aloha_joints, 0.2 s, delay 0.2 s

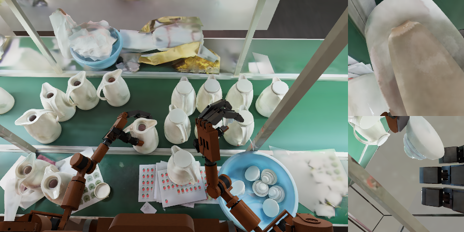R joints 111 -80 -134 -81 50 -50 -118, 485 -260 347, 37 -87 -34, -6 35 -94, 47, tips -129 -47 137, -173 -124 121, -119 -129 129, -97 -155 116. L joints -92 -77 -83 78 46 29 65, 517 140 124, -49 -76 -42, 76 -14 -64, 89, tips -127 31 147, -189 154 115, -162 182 115, -131 203 106. Camera 27 -47 1271, 47 2 -88, 1 -100 -2
[-1.602, -1.338, -1.453, 1.365, 0.799, 0.501, 1.132, 0.73, -0.127, 0.031, 0.147, -0.189, 0.154, 0.115, -0.162, 0.182, 0.115, -0.131, 0.203, 0.106, 1.930, -1.401, -2.347, -1.422, 0.868, -0.877, -2.067, 0.42, -0.129, -0.047, 0.137, -0.173, -0.124, 0.121, -0.119, -0.129, 0.129, -0.097, -0.155, 0.116]

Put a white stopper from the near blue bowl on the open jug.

[-1.602, -1.338, -1.453, 1.365, 0.799, 0.501, 1.132, 0.72, -0.127, 0.030, 0.147, -0.189, 0.154, 0.115, -0.162, 0.182, 0.115, -0.131, 0.203, 0.106, 1.963, -1.383, -2.358, -1.419, 0.854, -0.848, -2.080, 0.40, -0.129, -0.047, 0.138, -0.173, -0.124, 0.121, -0.120, -0.130, 0.129, -0.096, -0.155, 0.116]
